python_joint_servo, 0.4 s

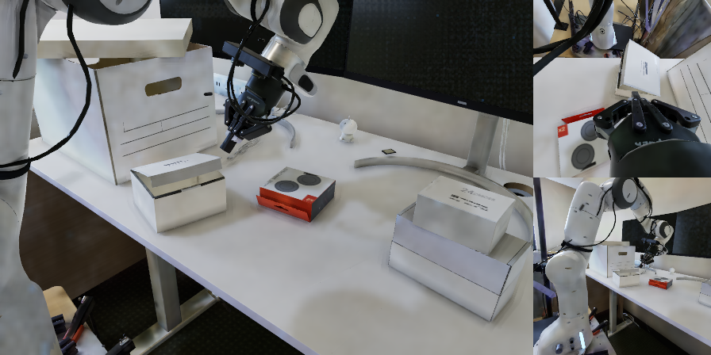R joints -20 18 28 -98 7 77 8, 455 100 125, -62 15 -77, 2 98 17, 0. Camera -13 -528 472, 59 65 -48, 74 -67 0
arm.servo_j([-0.350, 0.308, 0.497, -1.707, 0.117, 1.351, 0.139])
arm.gripper.move(0.000)

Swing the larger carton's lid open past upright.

arm.servo_j([-0.302, 0.487, 0.468, -1.533, 0.076, 1.186, 0.301])
